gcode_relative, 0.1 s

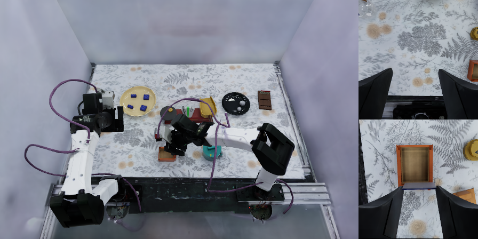R 186 70 79, 4 65 -76, 100 -3 3, 49. L 244 317 192, 57 -1 -82, -1 -100 0, 70. Camera -174 26 968, 50 1 -87, -1 -100 -2

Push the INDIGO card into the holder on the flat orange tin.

T1 G91 G1 X0.1 Y0.3 Z0.1 A0.0 B0.0 C0.0 S5.2
T2 G91 G1 X0.0 Y0.0 Z0.0 A0.0 B0.0 C0.0 S70.2
